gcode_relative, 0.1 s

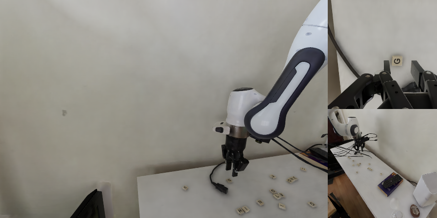R 550 82 52, 0 0 -100, -99 12 0, 37. Camera 129 547 494, 89 -34 -29, -36 -93 0

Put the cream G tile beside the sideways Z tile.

G91 G1 X0.2 Y0.3 Z-3.1 A0.0 B0.0 C0.0 S37.1
